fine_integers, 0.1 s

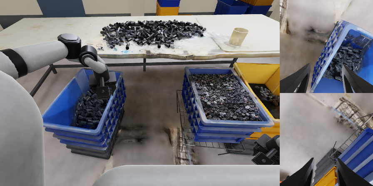R 276 -425 390, -1 1 -100, 85 52 0, 33. L 488 206 544, -1 1 -100, -23 97 1, 49. Base. Camera 65 58 972, 71 0 -71, 0 -100 0
27562,-42471,38982,-15354,-27301,-25,3334,48783,20612,54438,3548,-31103,-186,4860,0,0,0

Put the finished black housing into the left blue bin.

27561,-42473,38982,-15322,-27297,-27,3340,48781,20612,54436,3566,-31098,-208,5035,1043,282,-45
